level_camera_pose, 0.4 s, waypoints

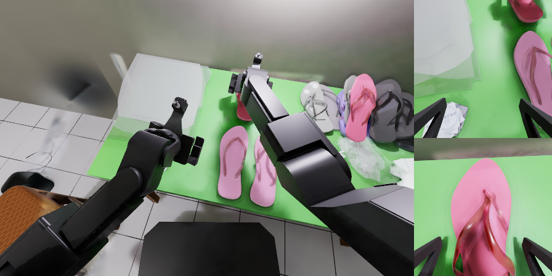R 168 524 508, 12 84 53, 97 2 -25, 99. L -59 439 242, 22 80 56, 93 0 -36, 90. Base. Camera 569, 1 87 49, 100 -2 0
R542631377512584553597502475099 L485610310522580556593500464090 B500500500

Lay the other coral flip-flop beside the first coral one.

R546618373511585552597503475100 B500500501
